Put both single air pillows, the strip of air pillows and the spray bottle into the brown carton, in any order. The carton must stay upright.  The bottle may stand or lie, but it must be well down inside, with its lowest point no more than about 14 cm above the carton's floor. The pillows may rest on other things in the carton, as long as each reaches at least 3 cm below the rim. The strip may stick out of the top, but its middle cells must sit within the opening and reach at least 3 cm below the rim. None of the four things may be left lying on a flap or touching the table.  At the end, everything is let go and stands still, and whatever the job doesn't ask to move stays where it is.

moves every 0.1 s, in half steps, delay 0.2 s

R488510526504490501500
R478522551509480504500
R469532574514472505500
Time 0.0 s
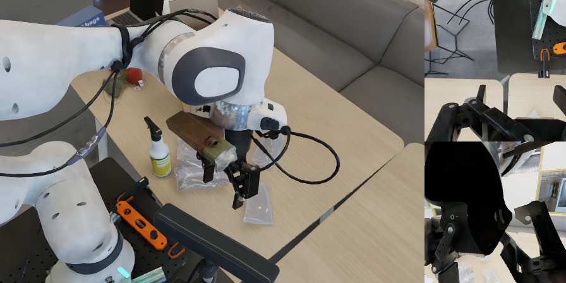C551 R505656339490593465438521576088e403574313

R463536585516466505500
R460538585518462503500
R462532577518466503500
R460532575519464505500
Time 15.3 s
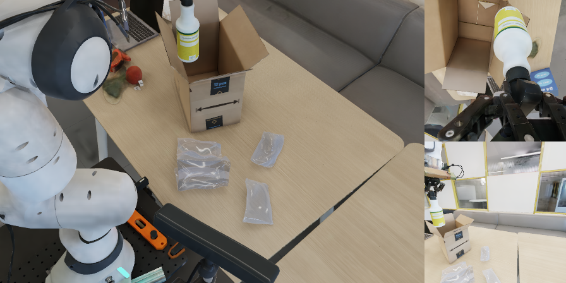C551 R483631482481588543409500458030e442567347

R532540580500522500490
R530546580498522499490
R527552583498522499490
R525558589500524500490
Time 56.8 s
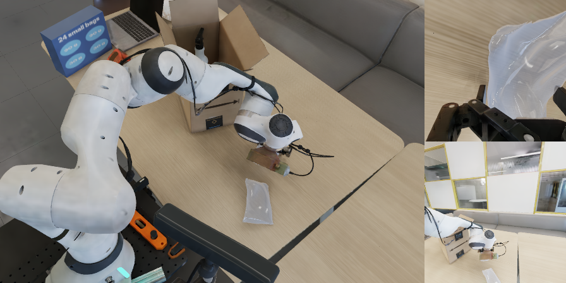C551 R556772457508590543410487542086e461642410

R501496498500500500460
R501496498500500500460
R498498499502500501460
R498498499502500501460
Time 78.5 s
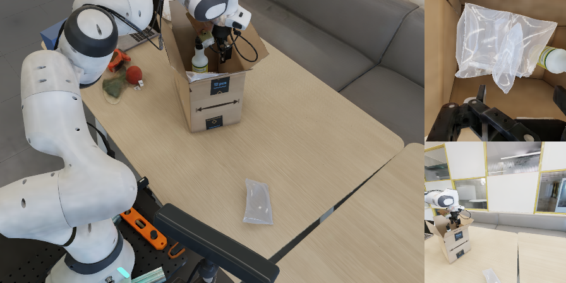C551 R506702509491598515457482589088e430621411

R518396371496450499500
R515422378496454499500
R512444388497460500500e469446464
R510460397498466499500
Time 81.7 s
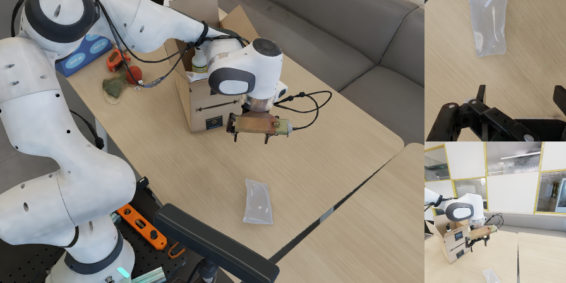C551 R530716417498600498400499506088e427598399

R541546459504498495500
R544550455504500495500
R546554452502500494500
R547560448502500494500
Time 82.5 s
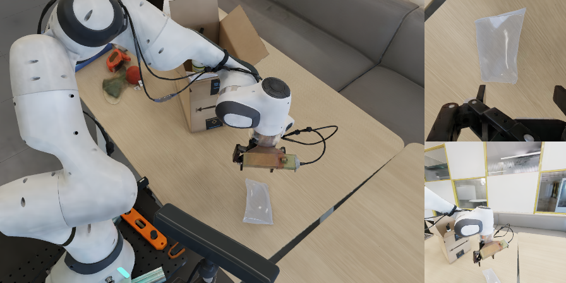C551 R535732402497600499400497506088e437602402

R534546495500498493500
R535540497500498493500
R538532499
R540528500
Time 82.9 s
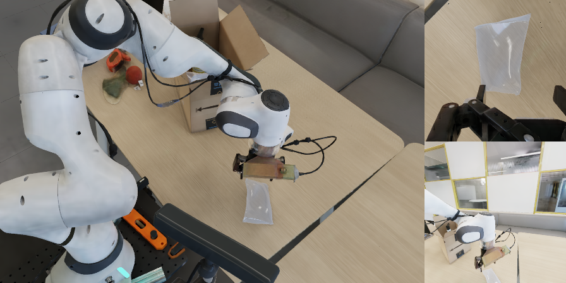C551 R535737400498600499400498505088e439605403

R539526502
R539526502
R538526503
R538522503
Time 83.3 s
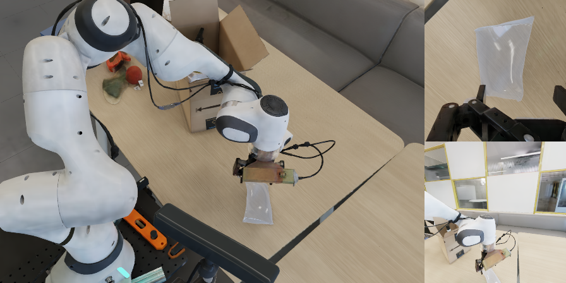C551 R535741399498600499400498505088e441607404

R536516505
R538512506
R537508508
R537508508
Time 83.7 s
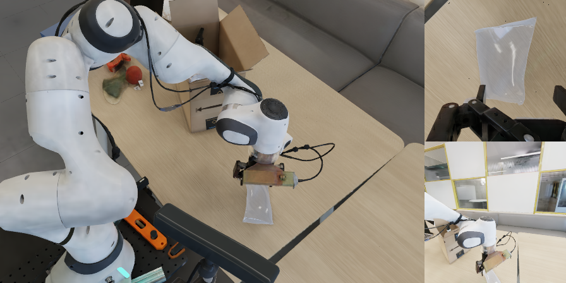C551 R535743399498600499400498505088e442608405

R535508507
R529508505
R522506501
R510504500
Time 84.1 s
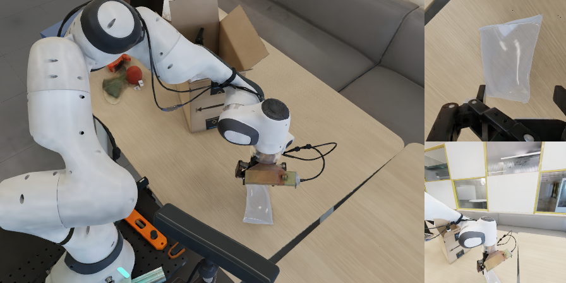C551 R539743399500600500400500505088e442610406

hold
R498498503
R495496504
R495496504
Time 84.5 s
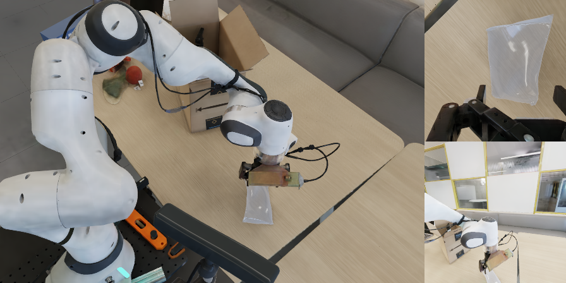C551 R541745399501600499400501505088e443612407

R493496502
R494496501
R494496501
R494496501
R494496501
R494496501
R490526503
R489556504500500503500
R490572503
R501592496
R514598491497496498500
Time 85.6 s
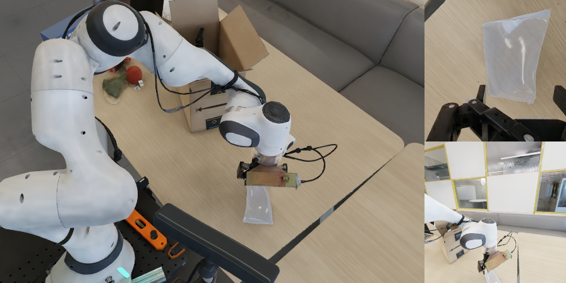C551 R537749401499600501400499505088e444614408

R520596490495496496500
R523574490496496495500
R524562491496498495500
R524554495496498495500
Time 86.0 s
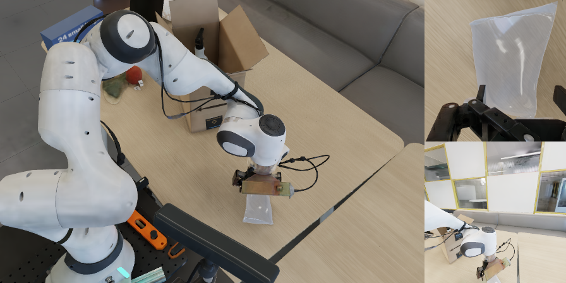C551 R536760401497600501400497505088e447620410

R522550497496498495500
R522546497496498495500
R521542496496498495500
R521538496
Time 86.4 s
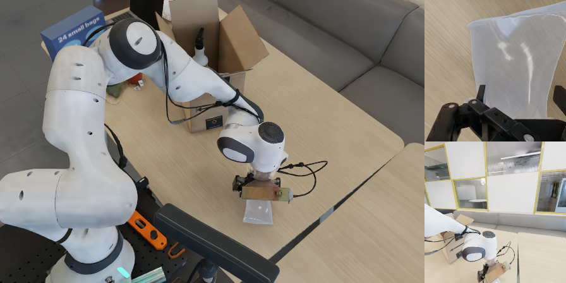C551 R536766401498600501400498504088e449625411

R521532496
R519532495
R519532495
R519528495
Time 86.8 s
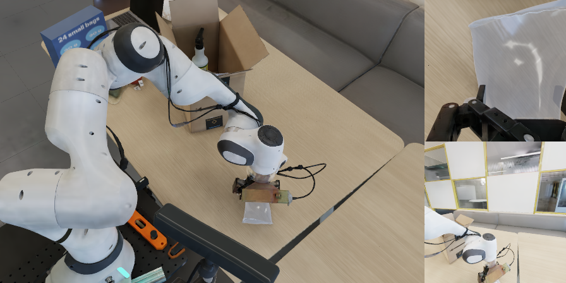C551 R536769401498600500400498504088e450628411

R519522495
R518518496
R518516496
R517514498
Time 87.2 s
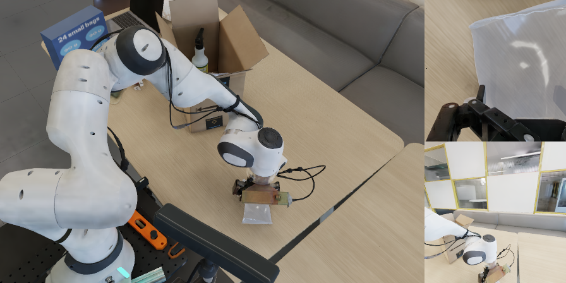C551 R537771400498600500400498504088e450630412

R514514495
R510510497
R506506499
R503502500501500498460
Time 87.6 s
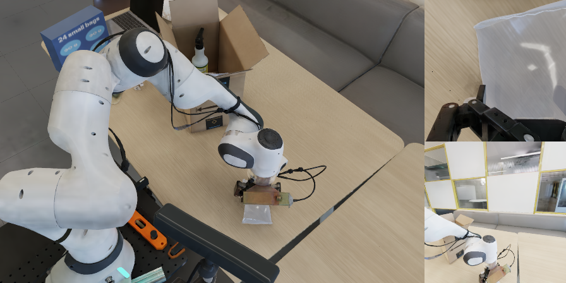C551 R539773400499600500400499504088e451631412

R499498502500500500460
R497496500500500500460
R497496500500500500460
R497496500500500500460
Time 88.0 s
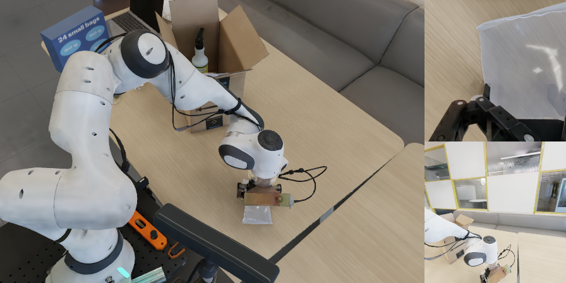C551 R539774400500600500400500504066e452632412

R497496500500500500460
R497496500500500500460
R497496500500500500460
R497496500
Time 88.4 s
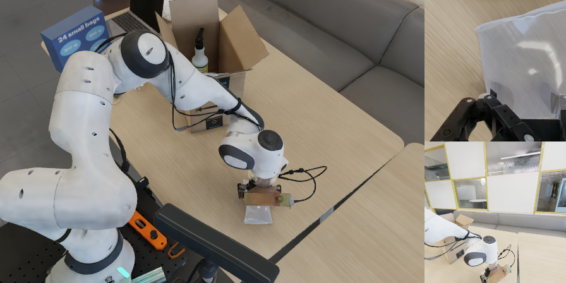C551 R539774400500600500400500504061e452632412

R497496500
R497496500
R497496500
R497496500
R497498500
R497498500
R498498499
R498498499
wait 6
R499452504
R497406508
R488370529502512501490
R474352551502526504490
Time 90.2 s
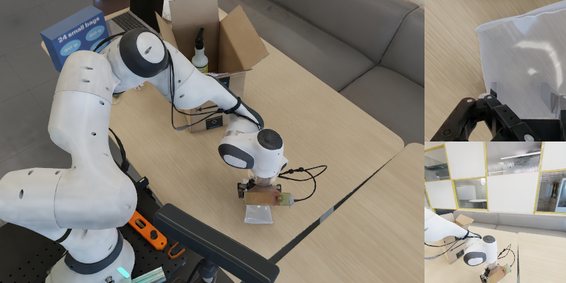C551 R540770400502600499400502503061e449628411

R460354570502536507490
R454360578502542507490
R452368577502546507490
R454372571500548507490
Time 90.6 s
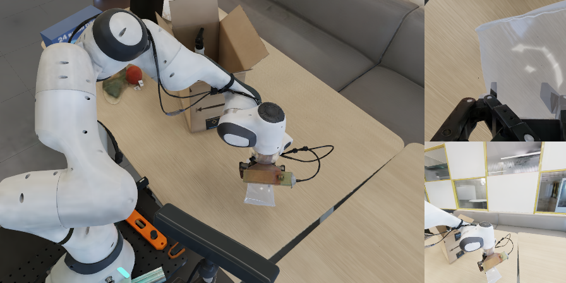C551 R539748409503600500401503516061e440616409

R458374566498546506490e425450473
R462372564498546506490e431458472
R466372562496546505490
R466372562496546505490
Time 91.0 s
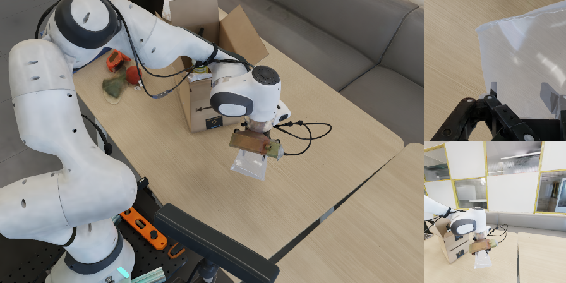C551 R534730421502600501406501535061e430607405

R467370563496546505490
R469368564496548505490
R471368568495550504490
R472370574495552504490
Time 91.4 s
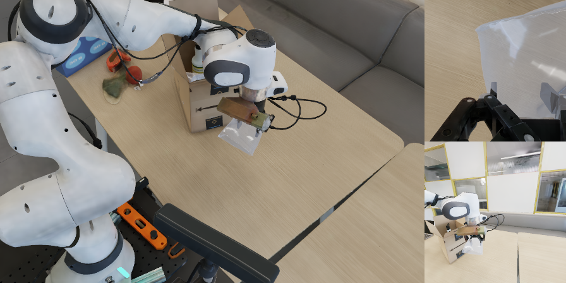C551 R528708432501600502418499557061e420601400

R469378584493552502490
R468384591492554501490
R468396601492554501490
R471404608490554500490
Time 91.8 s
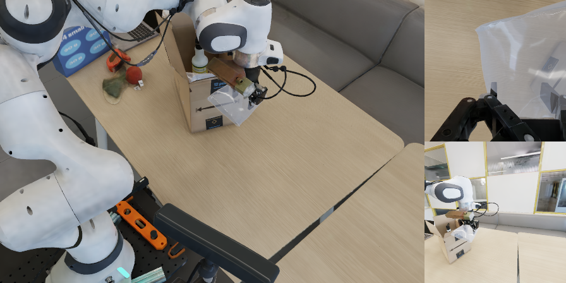C551 R522689445499600504435497576061e415598396

R484438574488538499490
R498468536487524498490
R509492504485514496490
R517502491485510496490
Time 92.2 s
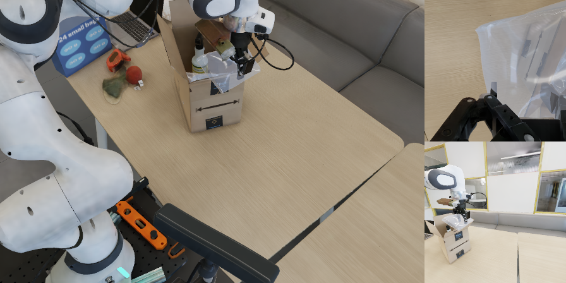C551 R517677460498600506451494587061e414597396

R517504488485508496490
R516502489488506496490
R514500495490504497490
R510500497492502497490
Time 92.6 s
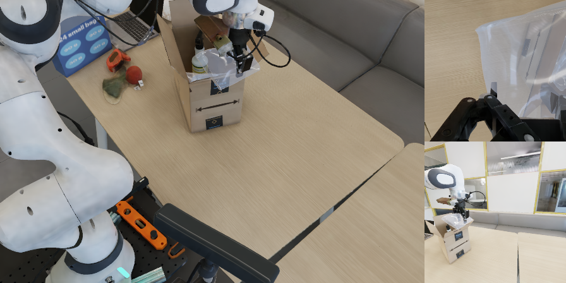C551 R518677459498600503454496589061e414599397

R504500501
hold
hold
R498496499
